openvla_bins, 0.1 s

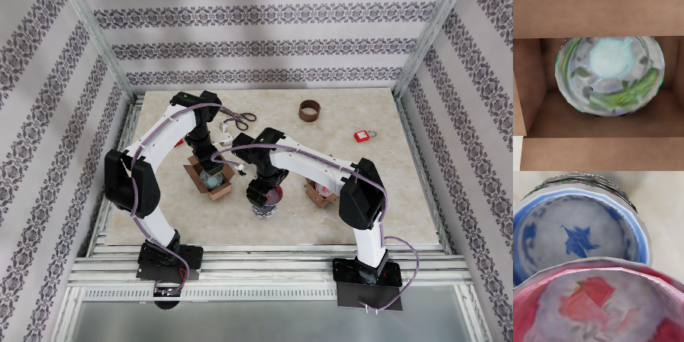R 38 65 880, 6 52 85, 59 -71 39, 79. L -162 -36 909, 0 51 86, 56 71 -43, 92. Camera 925, -2 -50 -87

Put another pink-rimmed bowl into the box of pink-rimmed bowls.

137 121 126 130 128 132 182 128 128 128 128 128 128 255
